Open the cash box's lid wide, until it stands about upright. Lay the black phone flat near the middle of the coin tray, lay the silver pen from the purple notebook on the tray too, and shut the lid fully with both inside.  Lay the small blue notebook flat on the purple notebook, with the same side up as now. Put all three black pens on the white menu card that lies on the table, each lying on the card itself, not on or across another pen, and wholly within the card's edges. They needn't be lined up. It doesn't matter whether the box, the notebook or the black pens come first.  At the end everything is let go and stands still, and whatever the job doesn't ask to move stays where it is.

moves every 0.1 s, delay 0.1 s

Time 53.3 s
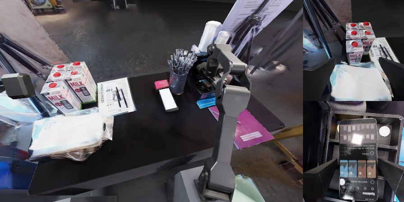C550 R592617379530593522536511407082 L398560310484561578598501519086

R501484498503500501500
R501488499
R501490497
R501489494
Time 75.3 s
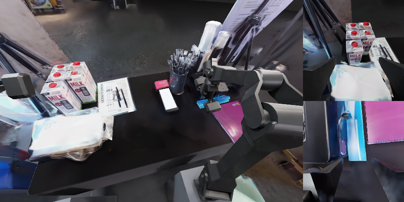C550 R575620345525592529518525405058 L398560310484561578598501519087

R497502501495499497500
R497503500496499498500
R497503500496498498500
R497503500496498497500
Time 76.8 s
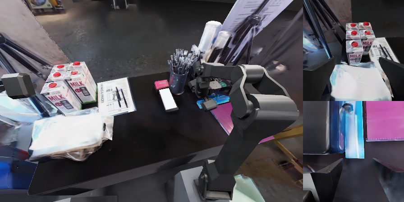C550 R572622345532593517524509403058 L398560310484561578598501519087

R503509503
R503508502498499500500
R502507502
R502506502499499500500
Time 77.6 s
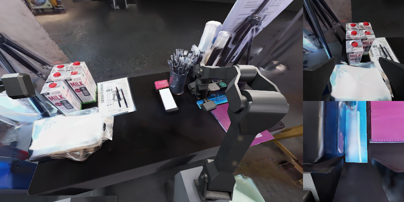C550 R574628346532593515526506404058 L398560310484561578598501519087

R501504500
R501505500
R500505500
R500505500
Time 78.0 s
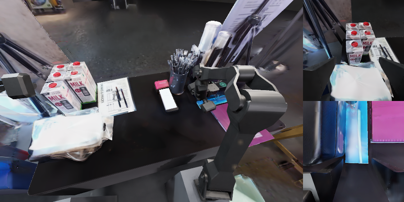C550 R574629346532593515526506404058 L398560310484561578598501519087

R501505499
R500504500
R500504500
R500505500
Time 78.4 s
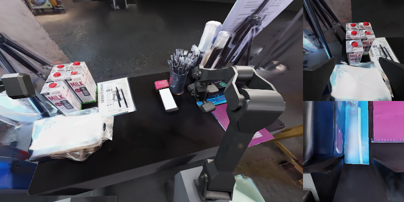C550 R574631346533593515526506404058 L398560310484561578598501519087

R501505500
R501503499
R500501499500500500460
R500501500500500500460
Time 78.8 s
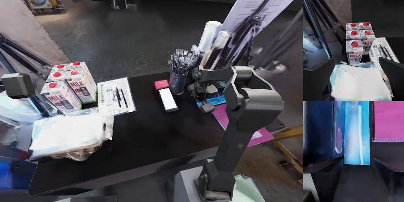C550 R574632347533593515526506404052 L398560310484561578598501519087

R500501499499500500460
R500501499499500500460
R501502499499500500460
R500501499500500500460
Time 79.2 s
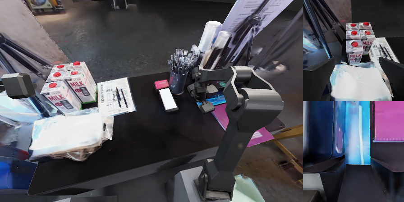C550 R574632347533593515526506404046 L398560310484561578598501519087

hold
hold
hold
hold
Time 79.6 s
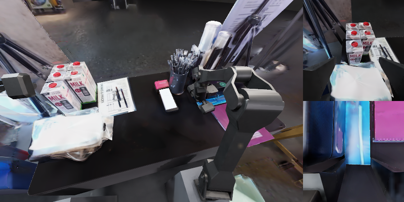C550 R574632347533593515526507404046 L398560310484561578598501519087

R494501498
R488501495
R485500495
R484500495
R484499496
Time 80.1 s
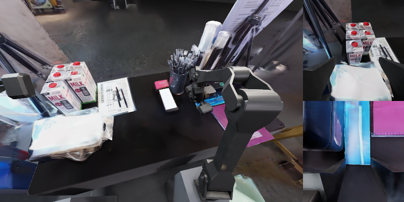C550 R571632345534593514526505404046 L398560310484561578598501519087

R485499497
R486498497
R485499496
R485499496
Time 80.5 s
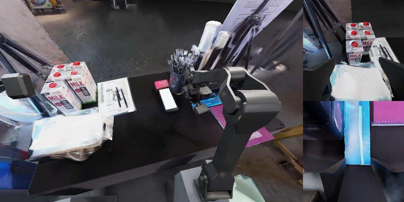C550 R566632344533593514526505404046 L398560310484561578598501519087

R485499497
R484499497
R484498497
R485498496
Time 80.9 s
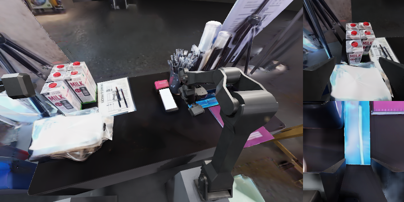C550 R559632342533593514526505404046 L398560310484561578598501519087

R488498497
R489496495
R490492494
R490491492
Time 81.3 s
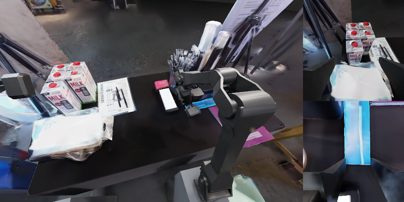C550 R554631340533593514526505404046 L398560310484561578598501519087

R490491492
R490491492
R492492494
R498491494
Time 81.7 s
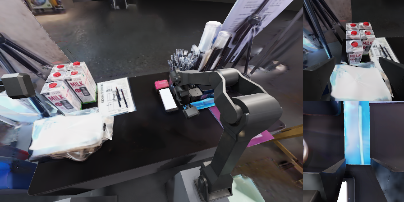C550 R550628337533593514526505404046 L398560310484561578598501519087

R502488494
R504487493
R504487493
R505487493
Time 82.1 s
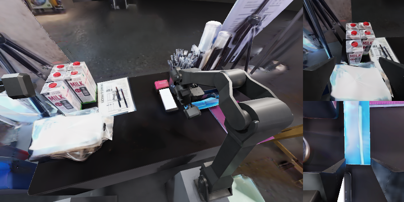C550 R551624334533593514526505404046 L398560310484561578598501519087

R504489495
R501494498
hold
hold
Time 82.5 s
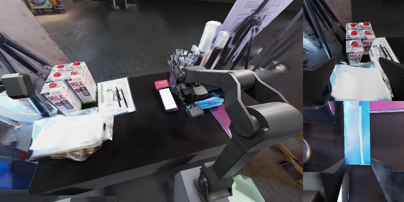C550 R553621333534593514526505403046 L398560310484561578598501519087

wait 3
R506500501500503501490
R522501503500511501490
R544503504500522501490
R562504501500530500490
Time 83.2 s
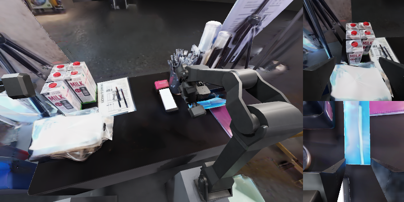C550 R558621334534593511516506402046 L398560310484561578598501519087

R573504496500535500490
R575505490500536500490
R569505485500533500490
R555505484500526500490
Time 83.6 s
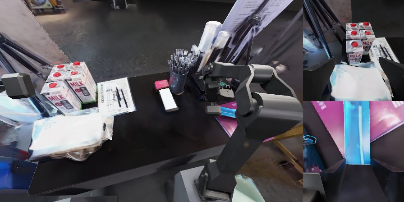C550 R586622331535593494470506405046 L398560310484561578598501519087

R533503489500516500490
R513501495500507500490
R502501499
hold
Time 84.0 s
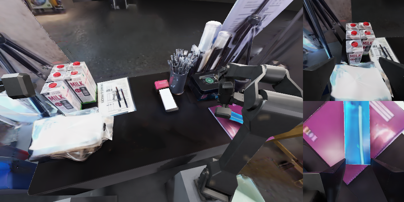C550 R597623327534593487451505413046 L398560310484561578598501519087

hold
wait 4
R500506500
R500512500
R501515499
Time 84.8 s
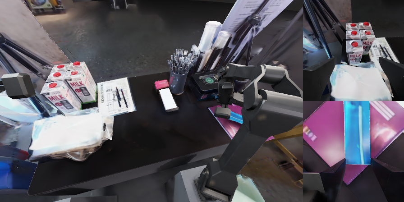C550 R597625327534593487451506413046 L398560310484561578598501519087

R500510499
R500507499
R500508499
R500506499500500500518
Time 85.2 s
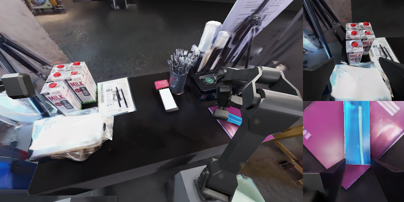C550 R597629327534593487451506413046 L398560310484561578598501519087

R499502500500500500518
R499500500499500500517
hold
hold
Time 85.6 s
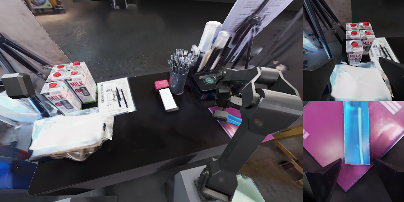C550 R597630327534593487451505413063 L398560310484561578598501519087

hold
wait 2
R501494500
R500489500
R500485500
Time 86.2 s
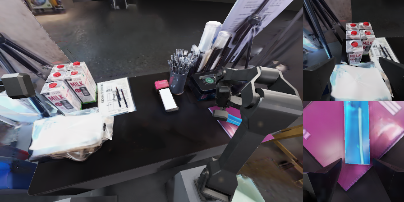C550 R597629327534593486451505413062 L398560310484561578598501519087

R500488500
R500488501
R500486501
R500484501
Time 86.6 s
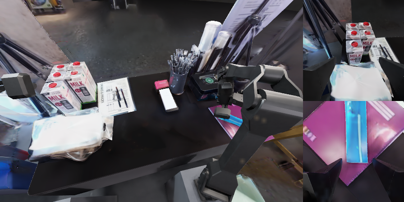C550 R597624327534593486451505413062 L398560310484561578598501519087

R500488500
R500495500
hold
hold
